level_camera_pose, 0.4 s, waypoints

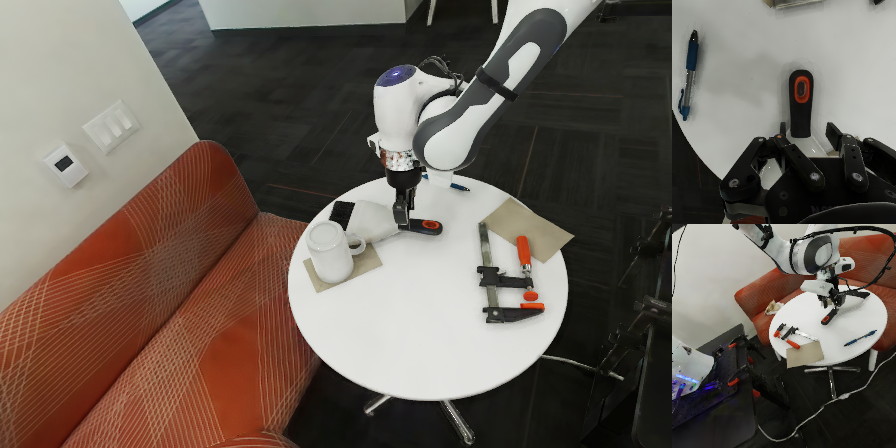R 44 649 606, 1 100 -2, -31 -2 -95, 60. Camera 703, -14 72 68, 98 19 0
R511662401501600498469498405060

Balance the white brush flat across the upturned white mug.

R510672403500600500471500404060
